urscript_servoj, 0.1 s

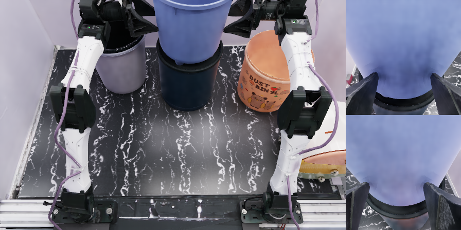R joints -2 125 129 -6 -86 3, 499 -151 389, 10 100 -2, 99 -10 -6, 76. L joints -7 134 135 18 82 -24, 509 77 381, 1 -100 6, -100 -1 7, 75. Camera -182 14 958, 51 0 -86, 1 -100 0
servoj([-0.0280, 2.1767, 2.2549, -0.1082, -1.5022, 0.0519]) # right
rq_move(33) # right
servoj([-0.1302, 2.3423, 2.3554, 0.3148, 1.4278, -0.4121]) # left
rq_move(38) # left

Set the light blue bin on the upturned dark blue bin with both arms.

servoj([0.0040, 2.1153, 2.1846, -0.0625, -1.5038, 0.0419]) # right
rq_move(37) # right
servoj([-0.1746, 2.3041, 2.3250, 0.3697, 1.4085, -0.4281]) # left
rq_move(41) # left
